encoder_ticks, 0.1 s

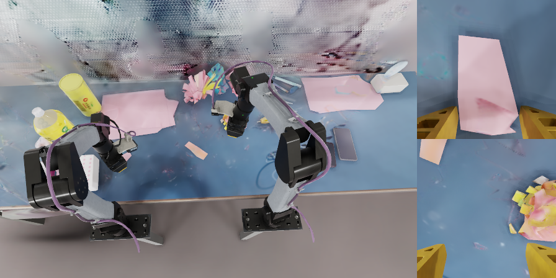R joints 16 100 85 -69 -10 -59, 324 -151 133, 5 20 -98, 96 -26 0, 62. L joints 9 92 49 -46 0 61, 246 311 12, 0 1 -100, -79 -61 0, 46. Camera -115 -34 851, 47 -3 -88, -5 -100 0
2229,3190,3018,1265,1934,1381,62,2152,3099,2603,1519,2043,2744,46

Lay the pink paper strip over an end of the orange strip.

2229,3190,3018,1265,1934,1381,62,2152,3077,2631,1463,2042,2744,36
